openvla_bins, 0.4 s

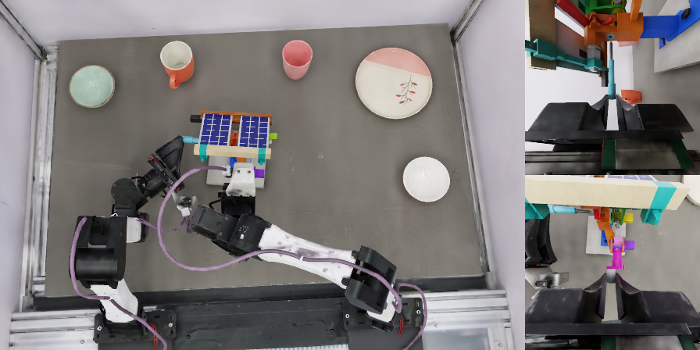R -51 53 1307, 3 -59 81, 100 4 -1, 15. L -199 -77 1366, 77 -62 16, 0 25 97, 15. Camera 1441, 0 -26 -97

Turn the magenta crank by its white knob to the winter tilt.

138 130 133 128 126 128 38 128 128 128 128 128 128 0
